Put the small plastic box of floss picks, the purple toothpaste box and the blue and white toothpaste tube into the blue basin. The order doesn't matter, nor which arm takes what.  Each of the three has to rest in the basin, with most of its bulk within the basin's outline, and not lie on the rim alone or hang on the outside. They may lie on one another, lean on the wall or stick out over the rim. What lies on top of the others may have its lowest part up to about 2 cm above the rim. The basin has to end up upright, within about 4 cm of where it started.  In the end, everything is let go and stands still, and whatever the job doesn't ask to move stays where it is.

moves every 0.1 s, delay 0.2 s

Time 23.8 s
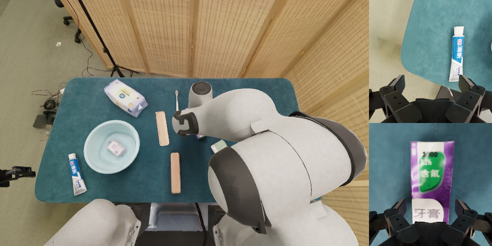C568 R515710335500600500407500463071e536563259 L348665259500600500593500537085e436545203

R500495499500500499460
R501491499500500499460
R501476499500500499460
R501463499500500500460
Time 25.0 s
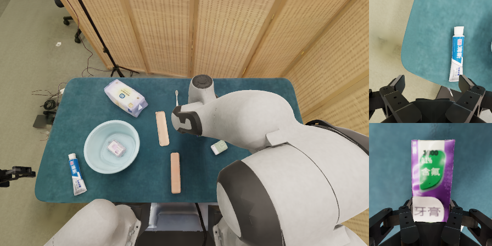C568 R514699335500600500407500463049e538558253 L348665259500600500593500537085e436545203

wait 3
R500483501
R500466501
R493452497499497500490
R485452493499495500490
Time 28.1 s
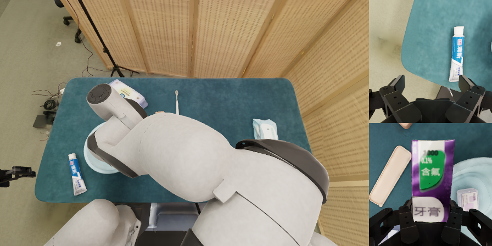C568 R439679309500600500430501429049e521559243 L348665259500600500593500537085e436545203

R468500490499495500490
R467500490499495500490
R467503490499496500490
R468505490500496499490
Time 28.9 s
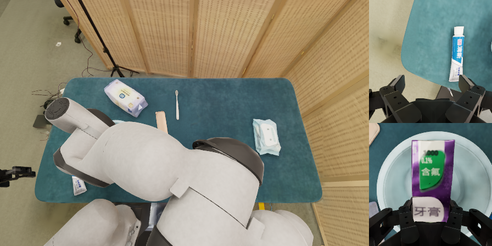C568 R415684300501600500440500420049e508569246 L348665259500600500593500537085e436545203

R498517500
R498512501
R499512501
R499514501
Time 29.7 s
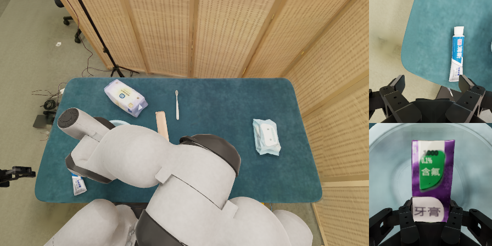C568 R413697299500600500441500420049e503576249 L348665259500600500593500537085e436545203

R499506500
R499506500
R499508500
R499507501
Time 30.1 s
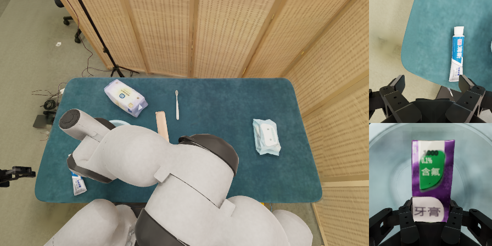C568 R413699299500600500441500420049e503577250 L348665259500600500593500537085e436545203

R499507501
R499507501
R499507501
R499507501
R499507501
R499507501
R499507501
R499507501
R499507501
R499507501
R499507501
R499507501
R499507501
R499508501500500500536 L507509506500500500481
R498508501500500500536 L513519511500500500481
R498508501500500500536 L517526516500500500484
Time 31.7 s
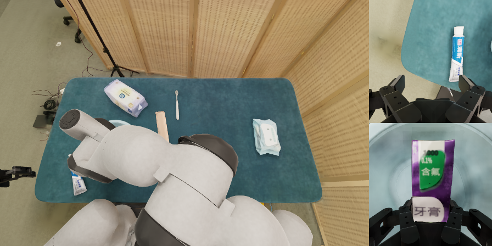C568 R413699299500600500441500420049e502577250 L348665259500600500593500537082e436545204

R498503501500500500528 L515525515500500500493
R500482500500500500520 L513521514
R501467499500500500511 L513520514
R502470498 L510515510
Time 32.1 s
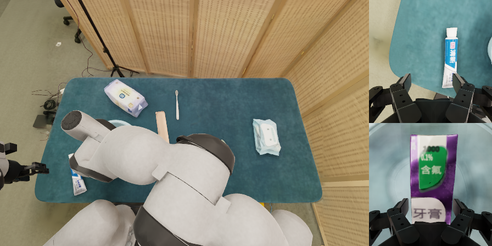C568 R412701300500600500441500420078e502578250 L354674264501600499593500537066e433545207

R508475501 L508513508
R513481505 L507511507
R515477507 L508513508
R515481506 L508513509
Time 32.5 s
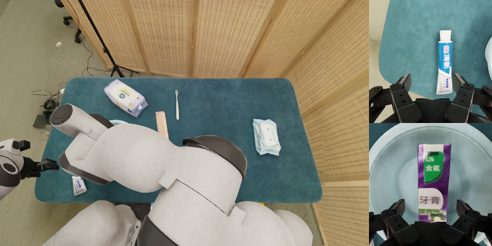C568 R414688302500600501440501420085e506572247 L359681268500600500593500537066e429544212

R513493504 L506510508
R511500504 L506508506
R509499504 L505507505
R508497503 L504506504
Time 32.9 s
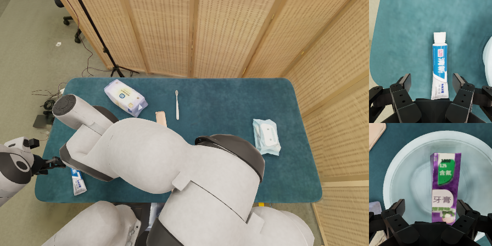C568 R420683305500600500440501420085e510568247 L362685271500600499593500537066e426544215

R508499502 L503506504
R506500502 L502504503
R505500501 L502504503
R505499501 L503504503
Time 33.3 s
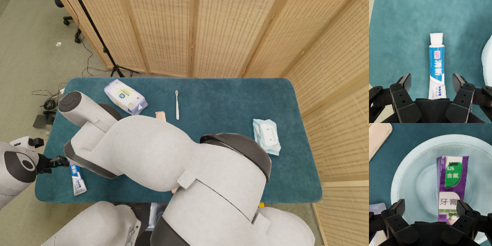C568 R423683307500600500440501420085e512567247 L363687272500600499593500537066e425544217

R507499502 L504505504
R505500502 L503504503
R503500500 L501502502
hold
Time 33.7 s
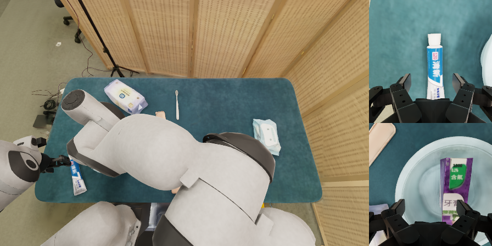C568 R424682308500600500441501420085e512567247 L364689273500600499593500537066e424544218

R500500498
hold
hold
hold
hold
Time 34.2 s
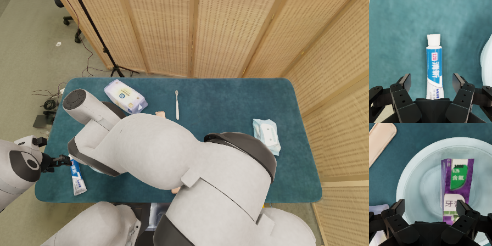C568 R425683308500600500441500420085e513566247 L364689273500600500593500537066e424544218

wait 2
R511499507 L506511496500499500500
R523497513 L511521492500498500500
R531497519 L509531493
R530498519 L502532499501498501500
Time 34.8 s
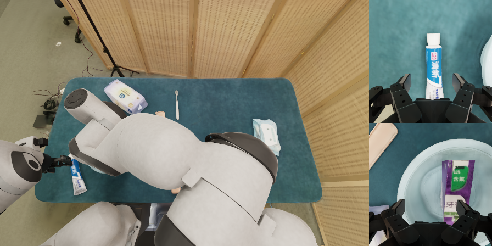C568 R429682310500600500441500420085e514565247 L367693272501600499592500539066e421545221

R527500517 L497528503
R527499517 L498524502
R528498518 L499516501
R528498517 L499513501
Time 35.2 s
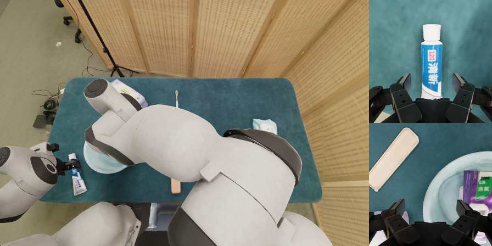C568 R441682318500600500441500420085e520563248 L367705271500600500592500540066e413547232

R528499517 L500512501
R528499518 L499511501
R527498518 L499506500500500500460
R526499516 L499502500500500500460
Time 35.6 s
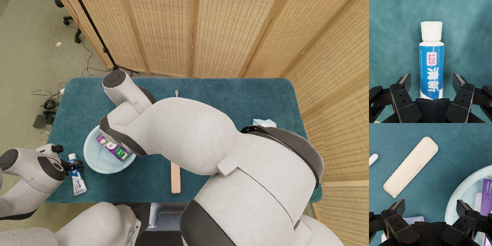C568 R453681325500600500441500420085e524561249 L367710271500600500592500540066e409550238

R522499513 L499499500500500500460
R518499511 L499499500500500500460
R513499509 L499494500500500500460
R512500508 L499490500500500499464
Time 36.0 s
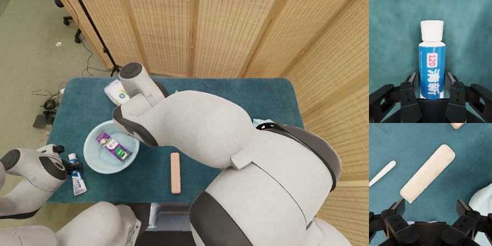C568 R462680331500600500441500420085e527560250 L367711271500600500592500540036e408550239

R508500505 L500485500500500499464
R505500503 L501485500500500500464
R502499501 L501487499
R502500501 L501490499
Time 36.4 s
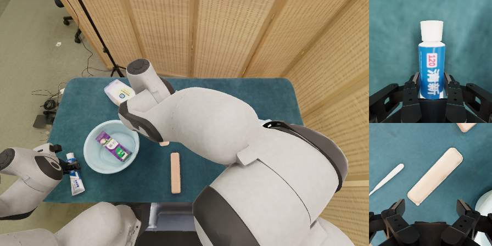C568 R466680334500600500441500420085e528560250 L367706271500600501592500540035e411548235

R502500502 L500492500
R502500502 L500492500
R502500502 L501492500
R502500502 L500491499
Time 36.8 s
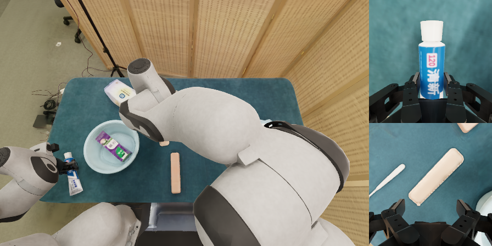C568 R467680334500600500441500420085e529560250 L367703272500600500592500540035e414547230

R502500501 L500494499
L500497499
hold
hold
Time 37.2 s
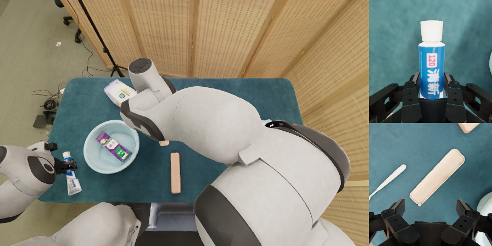C568 R467680334500600500441500420085e529560251 L367701271500600500592500540035e416546227

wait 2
L499482500
L499465499
L504450502
L510450505
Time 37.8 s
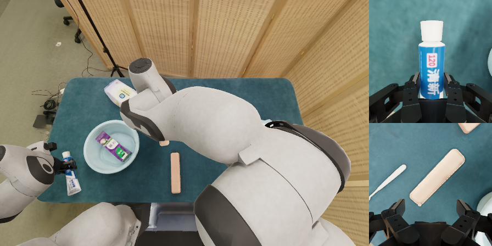C568 R467680334500600500441500420085e529560251 L367694272500600500592500540035e421545222

L521469513
L525484518
L529498521
L529501522
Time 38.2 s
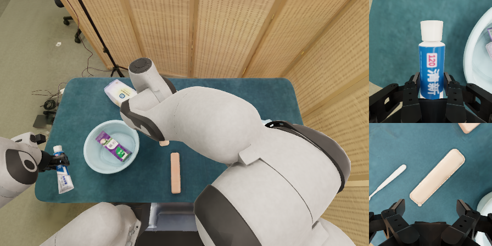C568 R467680334500600500441500420085e529560251 L373680276499600500592500540035e434545207

L529500522
L529500521
L529500521
L529500522
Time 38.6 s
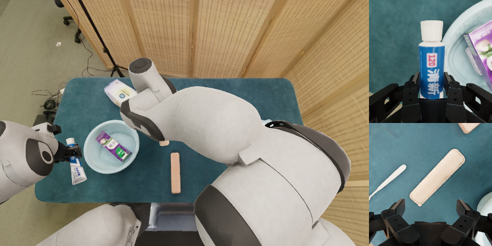C568 R467680334500600500441500420085e529560251 L385680284500600500592500540035e435545207

L529500522
L529501522
L528501522
L529501523
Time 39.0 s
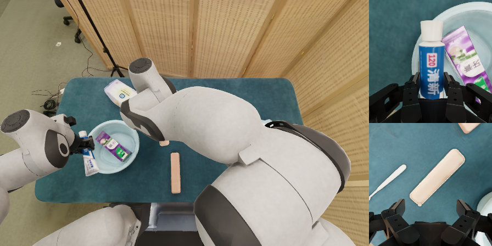C568 R467680334500600500441500420085e529560251 L396680293500600500592500540035e435545209

L527506521
L523510518
L513509511
L508510508
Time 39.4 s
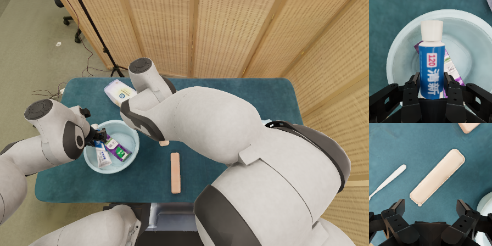C568 R467680334500600500441500420085e529560251 L407682300500600500592500540035e434544214

L506511506
L507513505
L505512504
L502508503
